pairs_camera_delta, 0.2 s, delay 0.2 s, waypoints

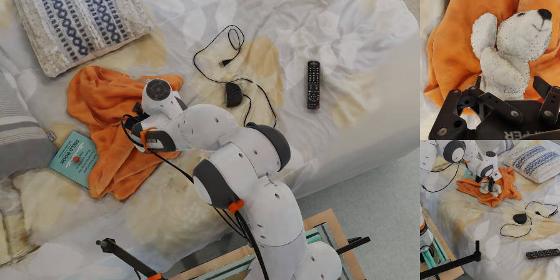R -213 -66 1413, -20 23 95, -88 -47 -7, 89. Camera 1396, 0 -31 -95

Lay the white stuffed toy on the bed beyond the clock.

position x=-1 y=-2 z=+4 rotation rx=+0.0 ry=+0.7 rz=-0.4
